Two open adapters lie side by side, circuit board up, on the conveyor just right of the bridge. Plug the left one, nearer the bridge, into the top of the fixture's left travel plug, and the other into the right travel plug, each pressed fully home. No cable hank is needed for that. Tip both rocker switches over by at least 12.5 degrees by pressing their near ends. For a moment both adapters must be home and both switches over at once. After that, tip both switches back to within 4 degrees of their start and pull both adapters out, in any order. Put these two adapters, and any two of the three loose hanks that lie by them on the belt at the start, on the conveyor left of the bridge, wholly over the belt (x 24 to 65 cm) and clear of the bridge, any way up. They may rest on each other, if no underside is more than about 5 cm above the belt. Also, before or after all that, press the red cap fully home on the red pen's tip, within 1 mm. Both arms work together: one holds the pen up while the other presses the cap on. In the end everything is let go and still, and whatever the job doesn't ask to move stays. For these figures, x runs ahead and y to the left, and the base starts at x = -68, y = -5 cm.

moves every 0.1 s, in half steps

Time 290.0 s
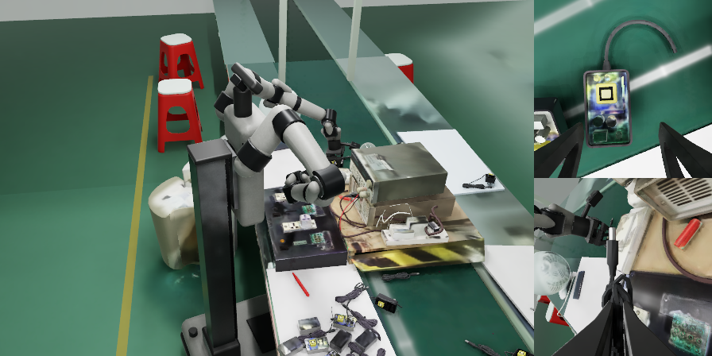C533 R550760638542539582535576446008e544691535 L580800724520598491473497404059e504703708

R503492508 L483444514499494497500
R505496504 L469442495493494495500
R503496503 L459438495492494494500
L458434501491490492500
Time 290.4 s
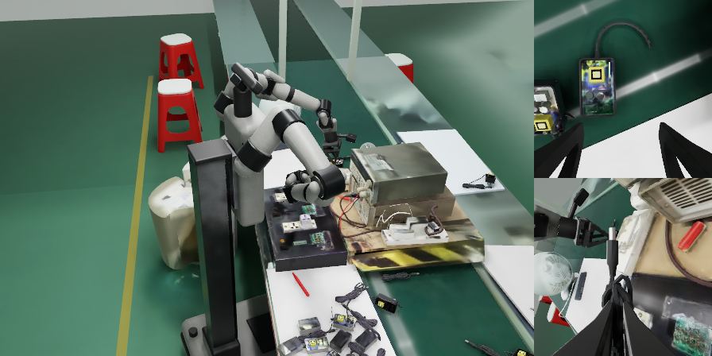C533 R550759638542537582536577447008e544691535 L576790721524596485475492403059e495696713

L449440491487490490500
L443450481483490488500
L459468495490492493500e439478519
Re507494510 L462466496491492492500e442478514
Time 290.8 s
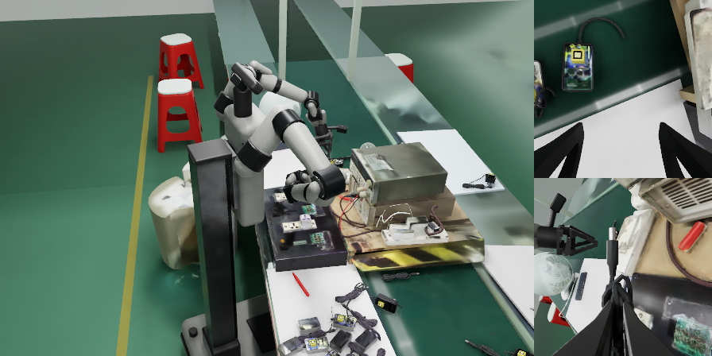C533 R550759638542537583536577447008e544691536 L568780717532592477479484404059e482689718

Re507492510 L456460481485490489500
L440460467479490488500
L455478493489492495500
L461478485490490493500
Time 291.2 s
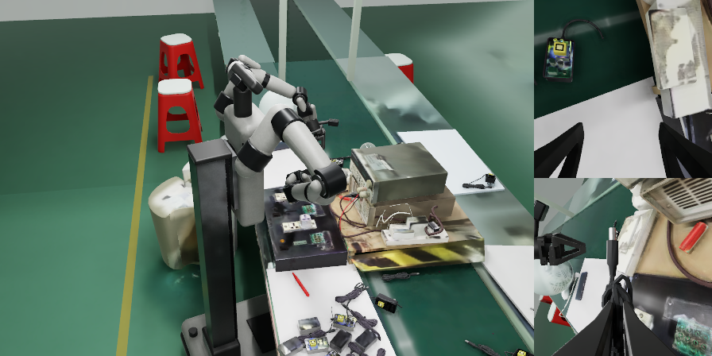C533 R550759639542537583536577447008e545691537 L561773712540586470482475405059e470683719

L458472462483490490500
L448468455479490488500
L449474462481488489500
L451476452479488488500
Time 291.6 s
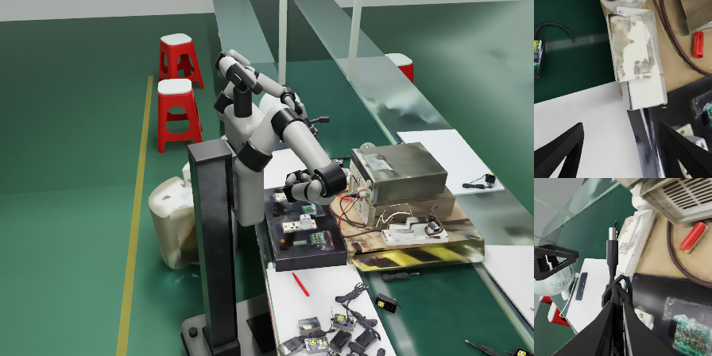C533 R550759639542537583536577447008e545690537 L554768704549579462484465408059e461678718

L454480445479490488500
L458486447481490489500
L462488442481488489500
L461492435479490488500
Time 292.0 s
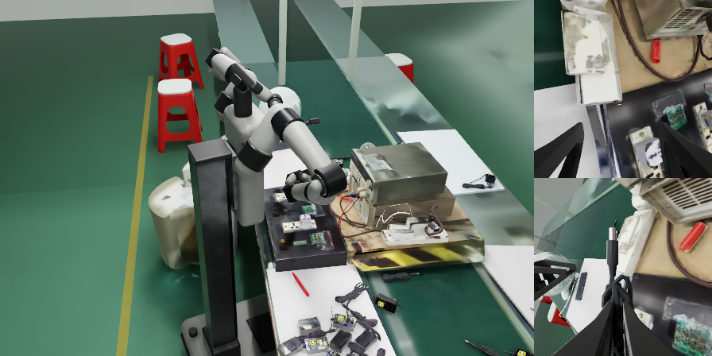C533 R550759639542537583536577447008e545690537 L546764689559566453485452413059e452674715

L472496464487492494500
L476498465487492494500
L477492448483492488500
L462498427478492490500
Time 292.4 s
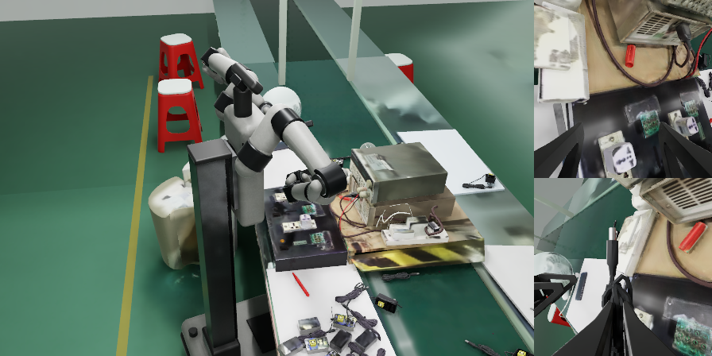C533 R550759639542537583536577447008e545690537 L542763680566556450486444419059e449673713

L472502455487494494500
L478496460488494493500
L477492448485492489500
L462496427478492490500
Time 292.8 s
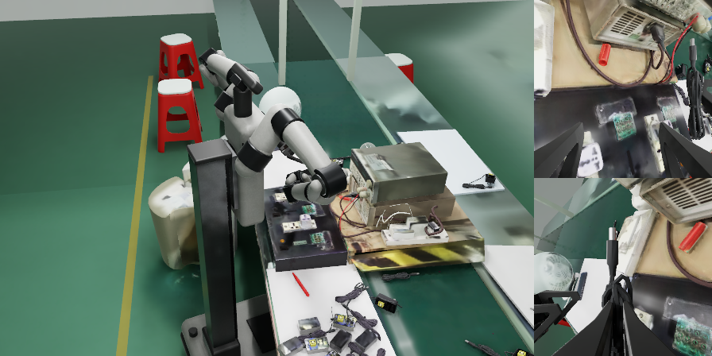C533 R550759639542537583536577447008e545690537 L537762669572545448485437424059e447674713

L474500454485494494500
L477498457488494493500
L476494446485492489500
L465496426478492490500
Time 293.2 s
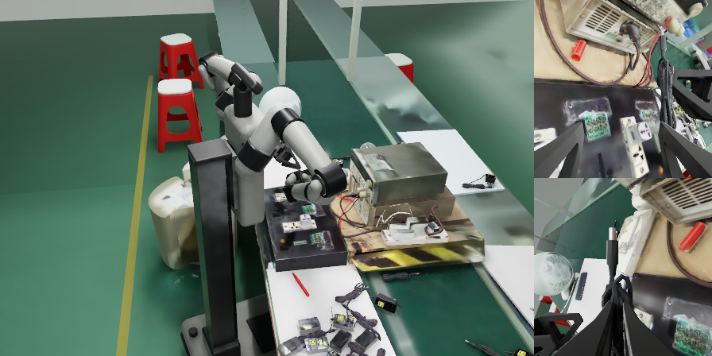C533 R550759639542537583536577447008e545690537 L532761659578534447483430430059e446677713

L479498454485494494500
L484496456485494494496
L485496454486494492500
L478502446484494493500
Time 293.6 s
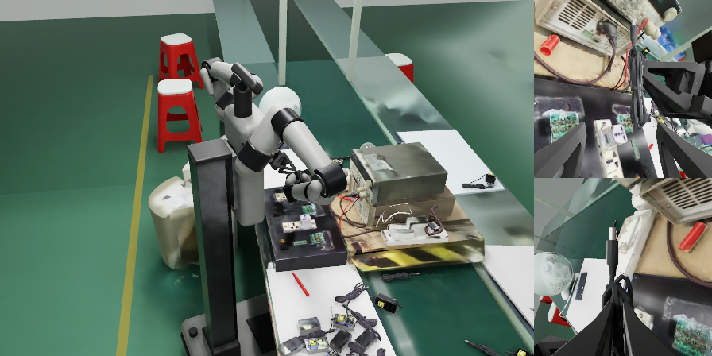C533 R550759639542537583536577447008e545690537 L529759650582523447481424437055e448684715

L483502460487494494500
L487502470492496499500e520526504
L497504477496498500500e523520503
L513500486
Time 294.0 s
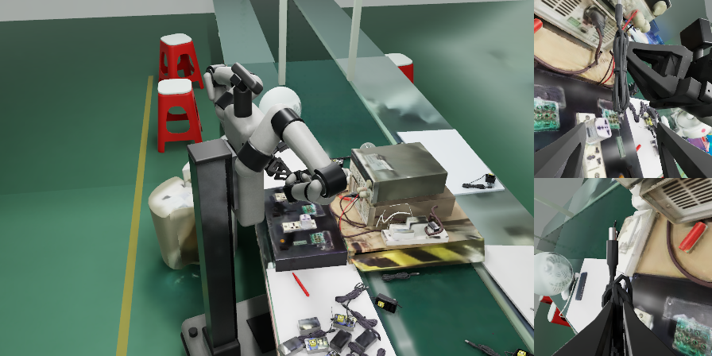C533 R550759639542537583536577447008e545690537 L526760643583519447481421442055e452690716

L519498491
L511502490498498499500
L511502490
L509504489
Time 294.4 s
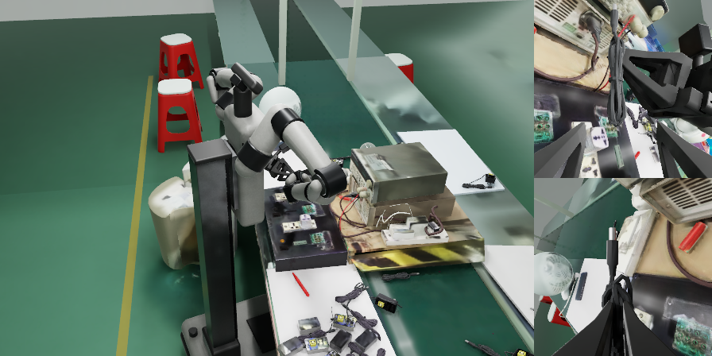C533 R550759639542537583536577447008e545690537 L529760641584517448480421442055e454693716

L507504488
L502502495
L500502500
hold
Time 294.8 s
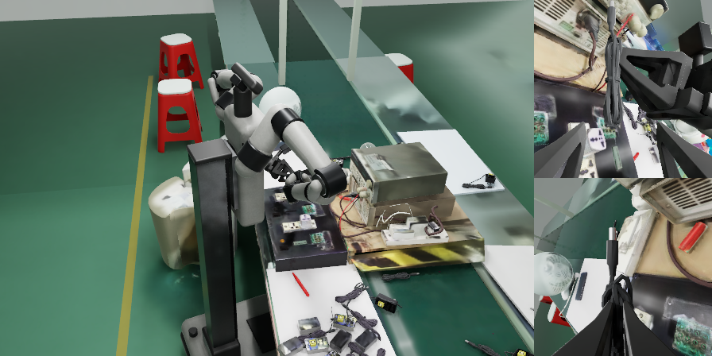C533 R550759639542537583536577447008e545690537 L529760640584517448480421442055e455695716

L499504502
hold
hold
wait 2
L517502490
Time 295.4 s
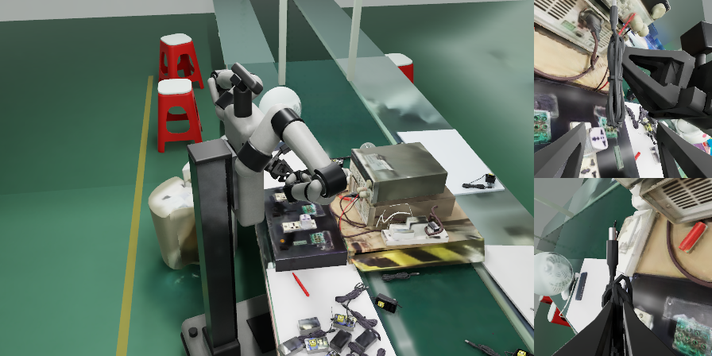C533 R550759639542537583536577447008e545690537 L530760640584518449481421442055e456696716

L530506482
L532504477
L516506483
L512506488
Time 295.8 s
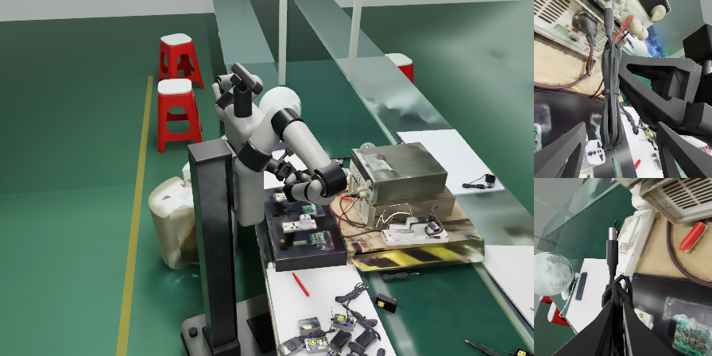C533 R550759639542537583536577447008e545690537 L535761637584517448480421442055e459701717

L514508489
L516508489
L513506490
L510506491
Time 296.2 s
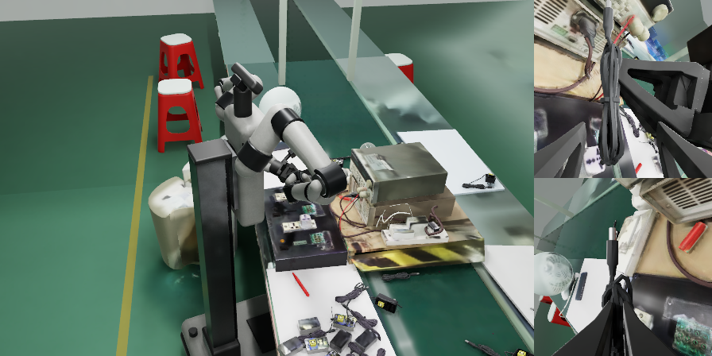C533 R550759639542537583536577447008e545690537 L538761635584517448480421441055e462704717

L511506490
L513506490
L510504493
L506500496
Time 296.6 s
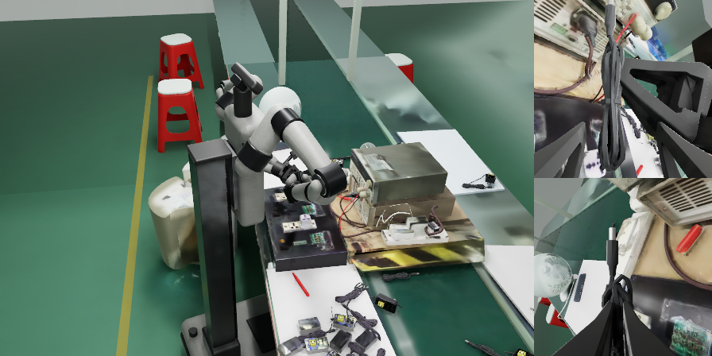C533 R551759638543537582536576447008e545690537 L539762634584517449480422441055e463705716

R497498503 L502500496e511498500
L502500496498500499460e511498500
R497498501 L502498496498502499460
L503500503500500500460
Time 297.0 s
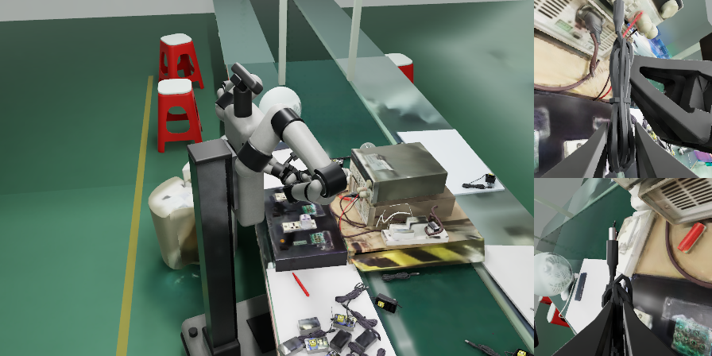C533 R550759638543537583536577447008e545690537 L539764634584519449482421441015e464706716

L502492496499502497480
L500488491499502497491
L501488492499502497491
L501490492499502497491
